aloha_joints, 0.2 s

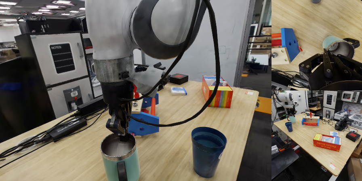R joints 13 47 20 -99 -25 141 20, 558 339 125, -1 -2 -100, -43 90 -1, 5. Camera 310 562 386, 61 -70 -36, -77 -64 -6
[0.219, 0.812, 0.352, -1.734, -0.445, 2.455, 0.353, 0.06]

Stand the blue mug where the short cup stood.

[0.231, 0.876, 0.343, -1.668, -0.447, 2.473, 0.349, 0.00]
